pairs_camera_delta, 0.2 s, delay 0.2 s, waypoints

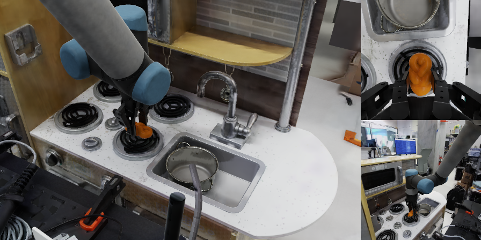R -108 12 984, -1 78 63, -57 52 -64, 35. Camera 701, 0 -77 -63

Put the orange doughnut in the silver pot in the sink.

position x=+25 y=+9 z=-5 rotation rx=+0.0 ry=+3.8 rz=+3.1 grip=-35
